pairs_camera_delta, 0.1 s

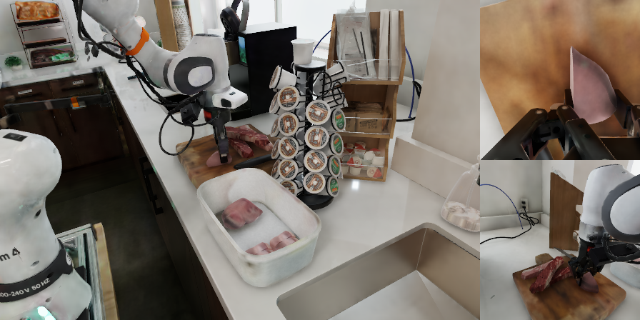R -52 -13 959, 8 86 50, -20 -48 86, 44. Camera 512, -8 -86 -50

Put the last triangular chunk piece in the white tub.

position x=-2 y=-26 z=-16 rotation rx=+0.0 ry=+0.1 rz=-0.1 grip=-39
